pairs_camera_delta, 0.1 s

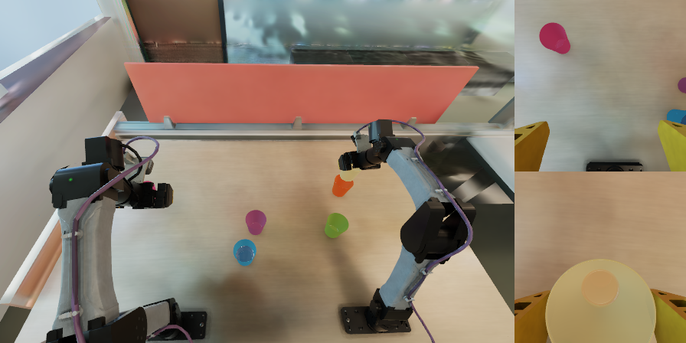R 370 -29 850, -8 16 98, 99 -7 9, 76. L -300 71 602, -4 21 98, 100 -2 4, 93. Camera 827, 3 -63 -78

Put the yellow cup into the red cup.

R: position x=+0 y=+2 z=+4 rotation rx=-0.3 ry=+0.1 rz=+0.1 grip=-41
